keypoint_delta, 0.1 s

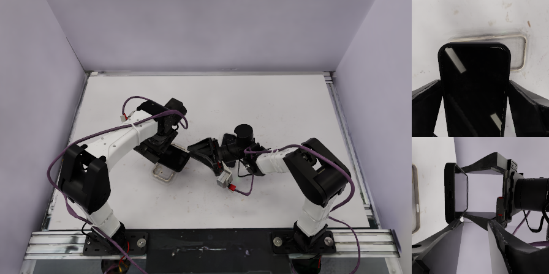R -53 803 422, -97 10 -23, -11 -99 2, 30. L -168 834 450, -35 91 22, 50 -2 87, 75. Camera 966, -1 86 52, 100 1 0

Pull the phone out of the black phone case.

R499504500500499500501499500 L500500500480501465520499535
